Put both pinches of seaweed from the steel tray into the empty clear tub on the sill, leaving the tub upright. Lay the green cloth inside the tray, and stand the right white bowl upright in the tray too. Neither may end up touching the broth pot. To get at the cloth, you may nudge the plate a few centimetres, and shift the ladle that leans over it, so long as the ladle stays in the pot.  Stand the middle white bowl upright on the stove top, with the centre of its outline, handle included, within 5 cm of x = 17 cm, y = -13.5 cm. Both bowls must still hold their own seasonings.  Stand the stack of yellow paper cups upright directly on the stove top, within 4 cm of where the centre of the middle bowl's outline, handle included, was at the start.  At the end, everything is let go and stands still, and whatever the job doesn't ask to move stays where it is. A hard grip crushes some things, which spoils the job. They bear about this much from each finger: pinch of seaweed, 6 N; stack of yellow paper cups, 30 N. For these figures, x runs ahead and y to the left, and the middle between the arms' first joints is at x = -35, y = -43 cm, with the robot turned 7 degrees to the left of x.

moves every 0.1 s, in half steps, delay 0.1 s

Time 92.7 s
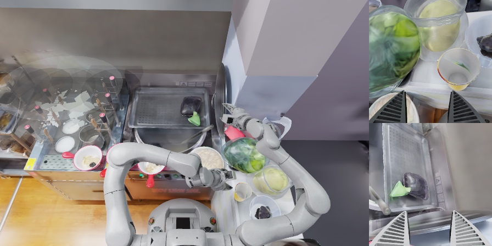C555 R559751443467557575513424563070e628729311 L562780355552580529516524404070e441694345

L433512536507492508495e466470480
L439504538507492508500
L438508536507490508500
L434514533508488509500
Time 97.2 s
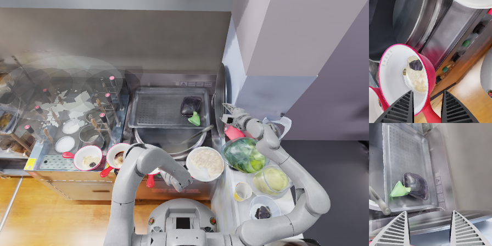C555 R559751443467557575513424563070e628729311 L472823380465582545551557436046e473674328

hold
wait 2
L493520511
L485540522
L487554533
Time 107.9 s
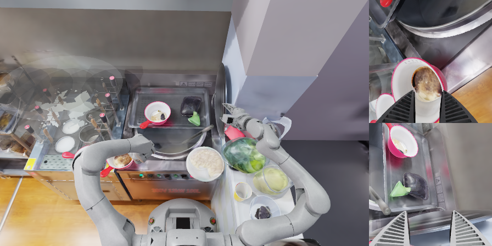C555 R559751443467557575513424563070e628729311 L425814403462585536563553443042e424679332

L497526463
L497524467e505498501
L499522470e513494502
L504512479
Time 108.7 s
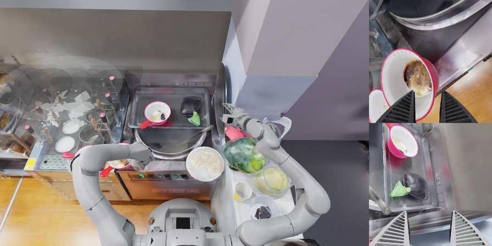C555 R559751443467557575513424563070e628729311 L424820397462585536563552443042e423679332

L503508485
L501506486
L499504487
L498504489
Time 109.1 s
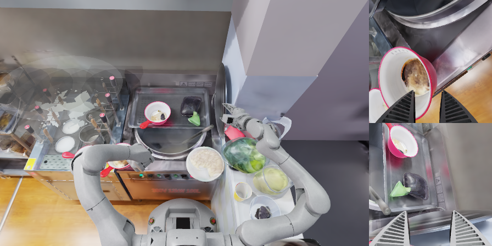C555 R559751443467557575513424563070e628729311 L424821396462585536563552443042e425679332

L498502489
L498502489
L498502489
L499502494
L500502496
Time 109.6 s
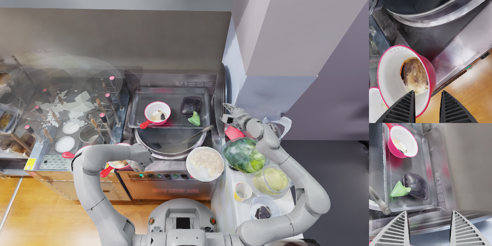C555 R559751443467557575513424563070e628729311 L424821395462586535564552443042e425679332

hold
hold
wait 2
L491522508
L483542514
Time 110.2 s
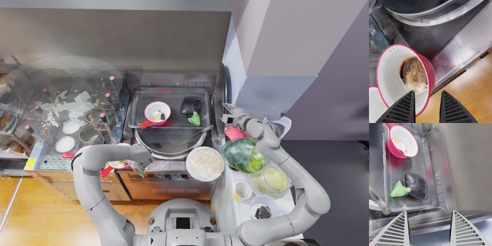C555 R559751443467557575513424563070e628729311 L424822394462586534564551443042e425679333

L474558524
L472564528
L474562527
L482540517
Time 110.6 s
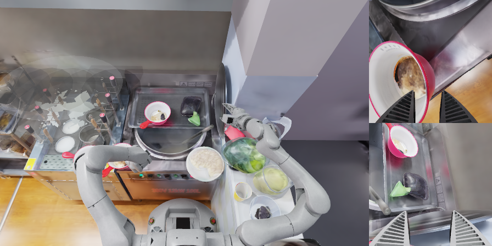C555 R559751443467557575513424563070e628729311 L419833398462586534565551443042e424686337

L490522510
L494512513
L495506512501502502490
L498502508501502502490
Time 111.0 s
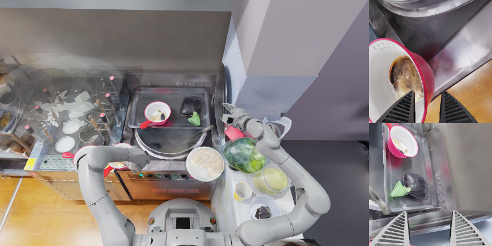C555 R559751443467557575513424563070e628729311 L417837399462586534565551444039e424690339

L500500507501502502481e494508501
L500500507501502502481e494508501
L497500506501502502484
L497500506501502502489
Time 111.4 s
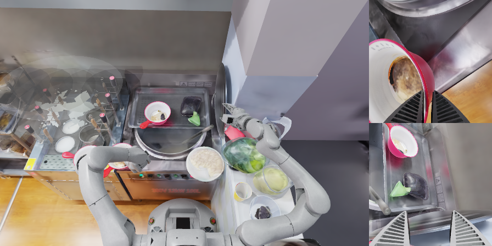C555 R559751443467557575513424563070e628729311 L417837399462586534565551444010e424691339

L498500504500502500492
L499500503500502500495
L500500500500500500495
L505460497
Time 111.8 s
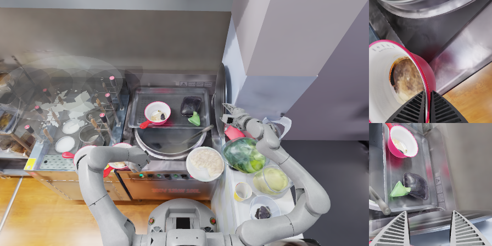C555 R559751443467557575513424563070e628729311 L417837400462586534564551443007e423690339

L509420492
L510436497
L504472502
L503494498
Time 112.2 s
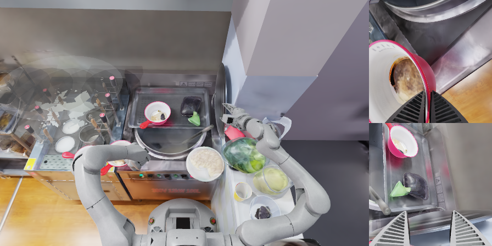C555 R559751443467557575513424563070e628729311 L418828400462586535564552443007e423685335

L502498496
L502498496
L502498496
L503498498
hold
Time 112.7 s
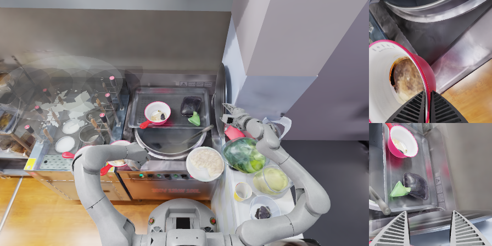C555 R559751443467557575513424563070e628729311 L418828399462586534564551443007e423684335

hold
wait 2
L530500492500508500493
L557500483500516500493
L563500482500516500493
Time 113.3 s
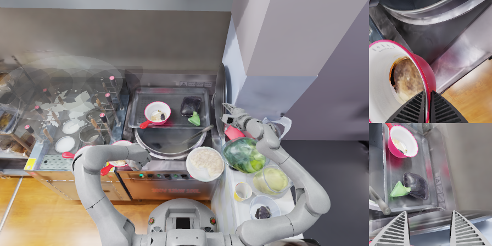C555 R559751443467557575513424563070e628729311 L422827398463586536562551441007e423684335

L563500482500516500493
L568500482500518500493
L570502478500520500493
L571504475500520500493
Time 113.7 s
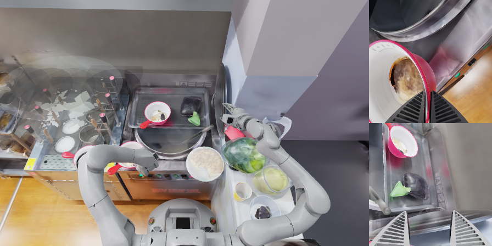C555 R559751443467557575513424563070e628729311 L435827395468586540554551434007e428682336

L571504475500518500493
L571504475500518500493e548488507
L571504475498520501493e553488504
L571502480498520501493
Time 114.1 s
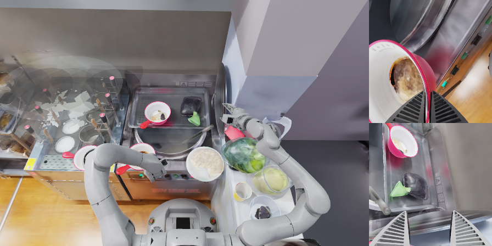C555 R559751443467557575513424563070e628729311 L449827390473586544545552427007e434681337

L565502481500518500493
L539504484500510500493
L522522490499506498493e538502506
L517534497e543510510
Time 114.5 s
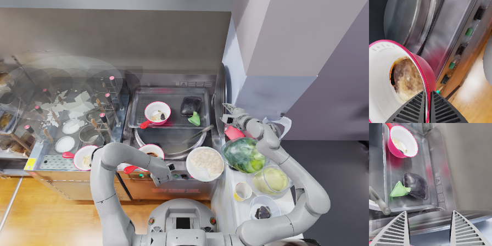C555 R559751443467557575513424563070e628729311 L460827387477586546538551423007e441680338

L518530503
L516526507501504502493
L509524504
L509520504
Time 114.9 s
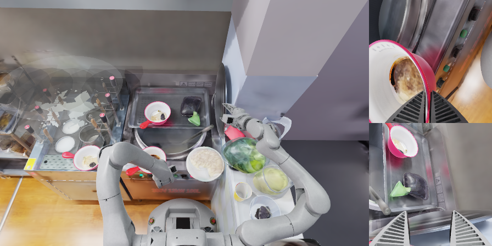C555 R559751443467557575513424563070e628729311 L462833386478586546536551422007e447682339

L509514504e528502500
L508512507e531498498
L506508506
L502508503
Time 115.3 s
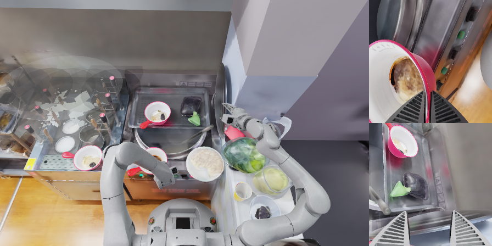C555 R559751443467557575513424563070e628729311 L464835387478586547535551422007e452684340

L500512500
L500514500e521502500
L498510501500500500536e517498497
L501502502502502499536
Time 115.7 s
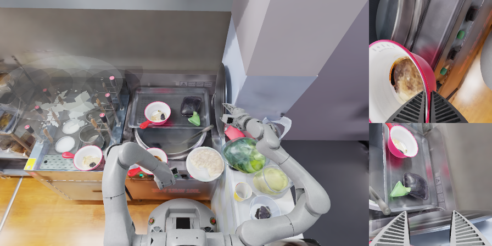C555 R559751443467557575513424563070e628729311 L464837386478586547536551422012e454684340

L501500502501500497526
L501502502499502498505
L502502503
L500500504
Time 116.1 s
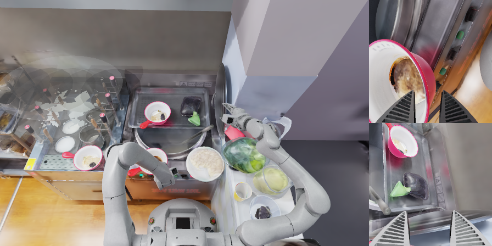C555 R559751443467557575513424563070e628729311 L464837386479586546536551422041e454684340

hold
hold
hold
hold
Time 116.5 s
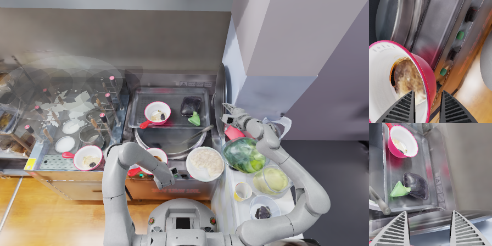C555 R559751443467557575513424563070e628729311 L464837387479586547536551422042e454683340

hold
L506478487
L511456475
L525426460502500496500
L537408456503502494500e490418439
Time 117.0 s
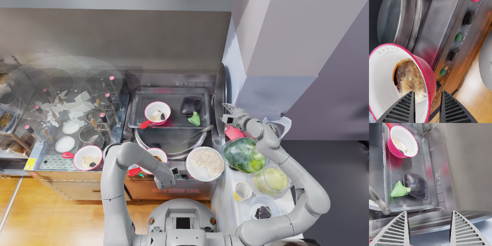C555 R559751443467557575513424563070e628729311 L466831384480586547535551421042e453679337

L557410470506510483509e468420436
L574418488509516472509
L586422497511518466512
L588424496511518466509
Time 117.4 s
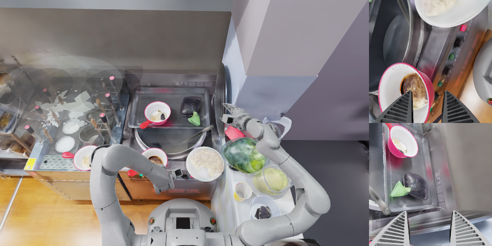C555 R559751443467557575513424563070e628729311 L478815379496585552535550421051e445666326

L588428496511520466512
L588430496510520465509
L585436491506518467511
L584438489504518470508
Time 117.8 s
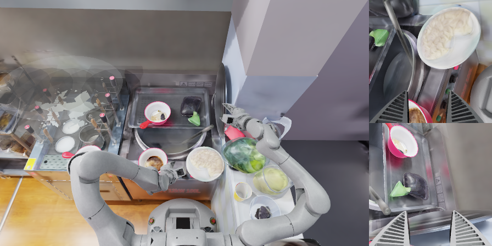C555 R559751443467557575513424563070e628729311 L496801378524579556534548419065e430662318

L574450485502518476512
L569460484500516479509e449518492
L565466481496516481505e455522498
L563474478493516483508
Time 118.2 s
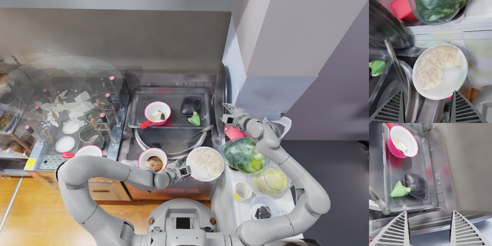C555 R559751443467557575513424563070e628729311 L511791376543573553531543415077e420663315

L566474478493516483508
L569474476494518485505
L567478473490518487509
L568482470487520489508e496516516
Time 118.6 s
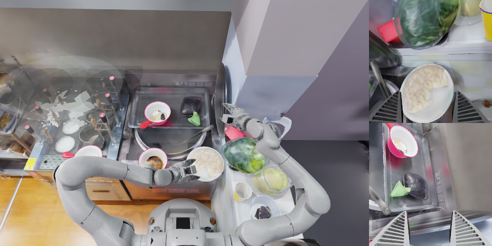C555 R559751443467557575513424563070e628729311 L524786371557570543524536410086e417666315

L567486468487520489500e499520522
L560494468486518492508
L564496463484520493508
L566496462484520496500
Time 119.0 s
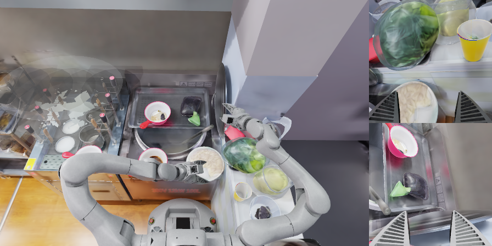C555 R559751443467557575513424563070e628729311 L537782364566569527512526404095e418668319

L565498460484520496505
L565500456481520495505e529522539
L565502456479520496507e529528543
L556506461480518498506
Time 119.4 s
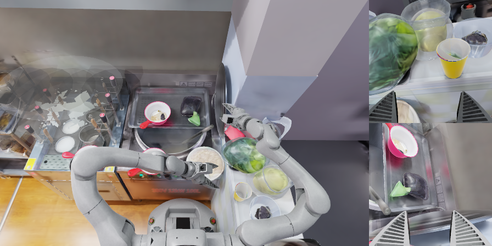C555 R559751443467557575513424563070e628729311 L551781356572569509498516401102e424670325

L537508472487512498500
L533504477490510499508
L534498476490510499507
L534498478489508497500
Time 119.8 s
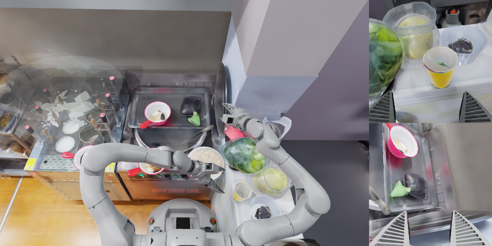C555 R559751443467557575513424563070e628729311 L558781352572569497488508401110e430673330

L529498479489506497500e515518519
L524498482492506498500
L516502484493504500500
L514500488495504499500
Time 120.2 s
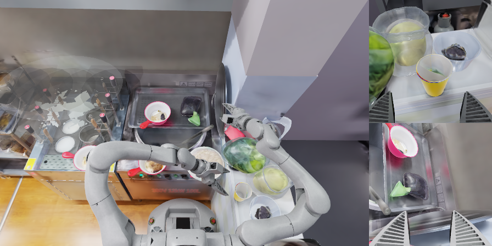C555 R559751443467557575513424563070e628729311 L563781349573568490483504401111e433675333

L514500488495504499500
L515498489
L515498489496502498500
L515496489495504499500
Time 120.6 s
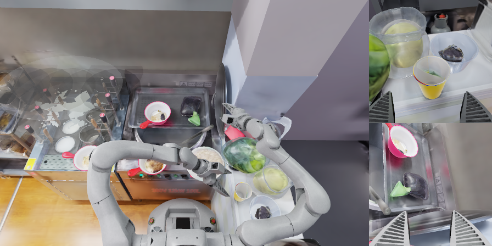C555 R559751443467557575513424563070e628729311 L564781348573568487481502402111e435676334

L512496489
L509498492
L506498494
L504498495
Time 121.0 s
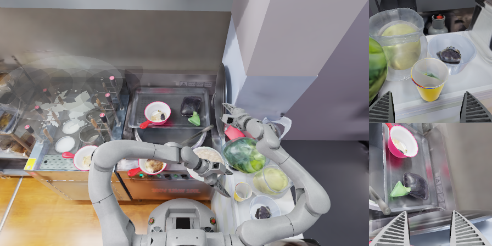C555 R559751443467557575513424563070e628729311 L566781347572567485479501402111e436677334

L504498495
L503498494
L504498495
L504498495
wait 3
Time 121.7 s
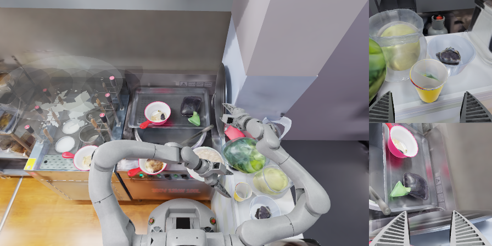C555 R559751443467557575513424563070e628729311 L566781346573567485479500402111e437677335

hold
L520520495500500500496
L542540490
L551552485
L551554485
L551552485
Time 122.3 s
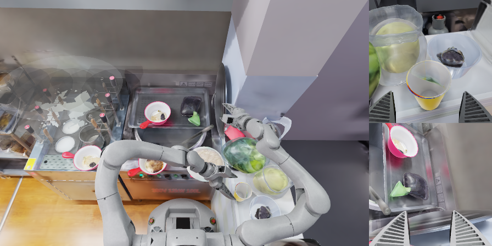C555 R559751443467557575513424563070e628729311 L574788345573567485480500402107e444681339

L551550485e543548526
L532532488e523536519
L510524497
L506514503
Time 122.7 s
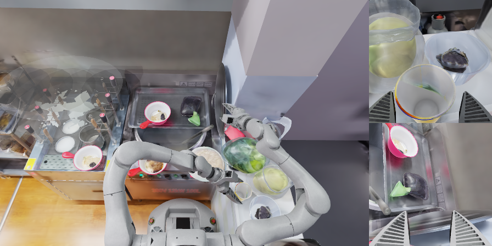C555 R559751443467557575513424563070e628729311 L582795342573566484480498402107e451688343

L503508505504500500495
L500506504504500500495
L497504502503502501495
L497502502503502501495
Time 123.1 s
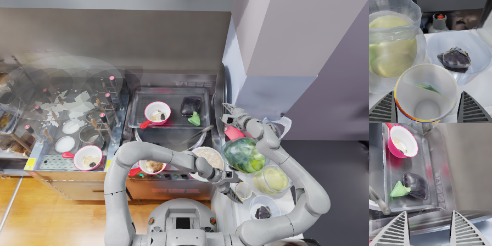C555 R559751443467557575513424563070e628729311 L583796342573566485481499402102e452689343

L498502504503502501495
L498502504503502501495
L498502504503502501495
L499502503501500502495
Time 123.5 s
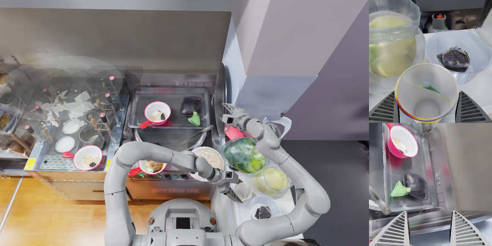C555 R559751443467557575513424563070e628729311 L583797342573567485480499402094e452689343

L499502503500500500495
L500498500500500500495
L500498500500500500495
L500500500500500500495
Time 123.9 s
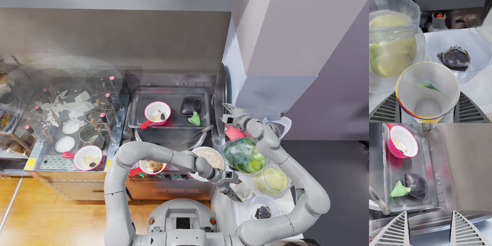C555 R559751443467557575513424563070e628729311 L583797342573567485480500402089e452689343

L500500500500500500495
L500490500500500500508
L498480501
L488448502
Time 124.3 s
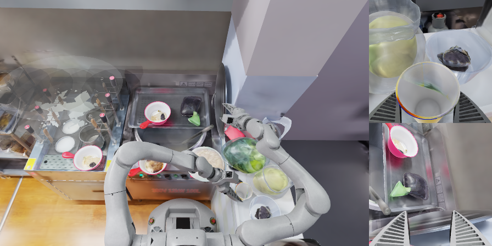C555 R559751443467557575513424563070e628729311 L583796343573567485479500402089e451688342

L475424501
L483446503
L494482501e483498498
L498498497e491508505
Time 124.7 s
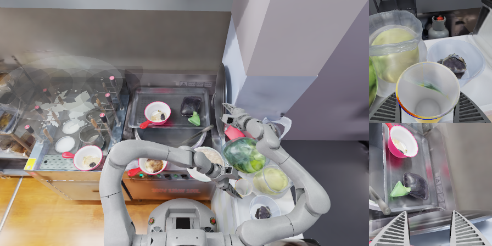C555 R559751443467557575513424563070e628729311 L580785343573567485479501402089e447682339

L498504497
L499504498
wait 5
L477502516500488500500
L455504530498476501500
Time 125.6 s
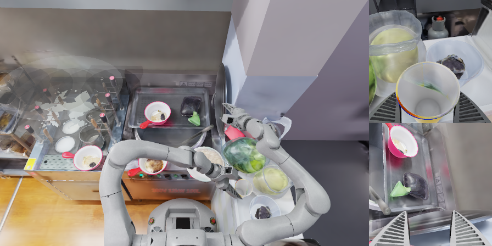C555 R559751443467557575513424563070e628729311 L579786343573567486481500402089e445683340

L441504538497468502500
L438502540498466501500
L438500540497466502500
L440500539497466502500e436510488
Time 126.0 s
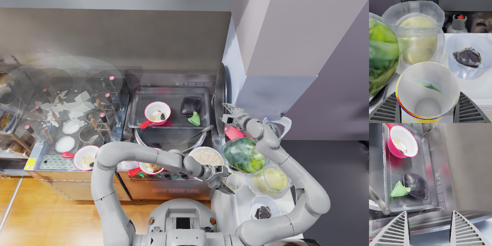C555 R559751443467557575513424563070e628729311 L568787351573568501502500400089e435682338

L438502540498466501500e437516490
L436506537497466502500
L439506538497466502500
L440502539498466501500
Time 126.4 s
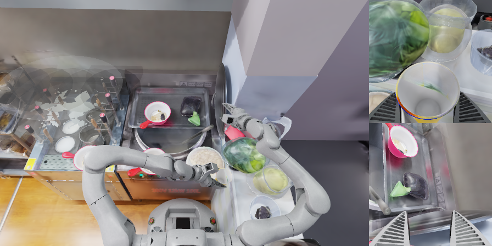C555 R559751443467557575513424563070e628729311 L555789360570569518526500403089e424684335

L440500539496466500500e454516487
L440500539496466500500e456520488
L438508536496466500500
L439508535496466500500
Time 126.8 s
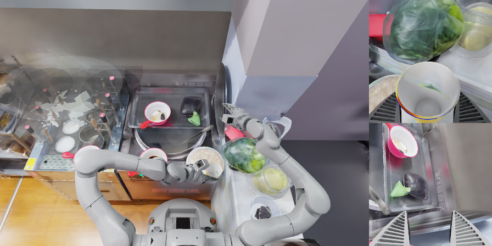C555 R559751443467557575513424563070e628729311 L543789369563570534548500412089e416686333

L440506537496464500500
L439504538498464501500
L439504538498466501500
L440506537496466500500e481514495
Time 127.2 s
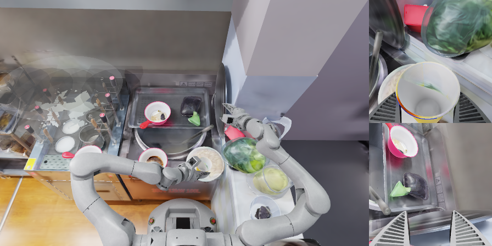C555 R559751443467557575513424563070e628729311 L530791377552571548568500427089e411688331

L439506538496466500500e486510496
L439508535496466500500
L438508536498466501500
L439508538498466501500
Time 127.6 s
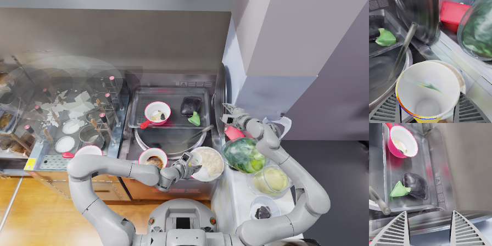C555 R559751443467557575513424563070e628729311 L517791385538572558583500445089e409689330

L438512533496466500500e514484501
L437512534496466500500e522476501
L440498544501466502500
L438500545499466503500
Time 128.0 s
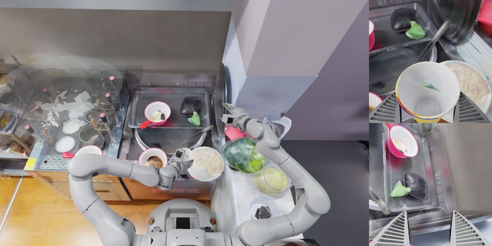C555 R559751443467557575513424563070e628729311 L504794392523573564594500466089e412687331

L439502542498466501500e554448497
L439498546501466502500e558446497
L441492545503466501500
L438496540501468502500
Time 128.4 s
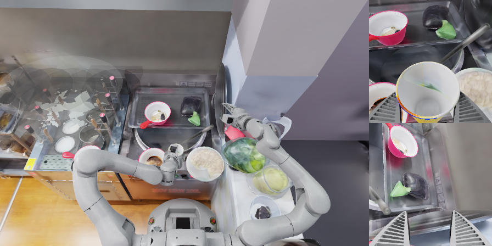C555 R559751443467557575513424563070e628729311 L492795400506574567599501489089e420680331

L431502533499468503500e537474497
L430502531501470502500e536474495
L431498528503472501500
L429498525503474501500
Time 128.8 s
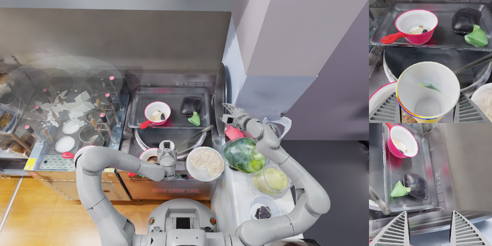C555 R559751443467557575513424563070e628729311 L478796406491574566599503510089e426676331

L426504519501472502500
L423504514501474502500e515486494
L424502512503476501500
L428498511503478501500
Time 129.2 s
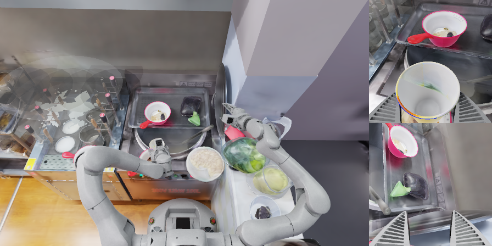C555 R559751443467557575513424563070e628729311 L463798409479573564596504527089e428675331

L424502504502478499500
L420502502502480499500e505484488
L422502501503480501500e511480487
L430494503505484501500
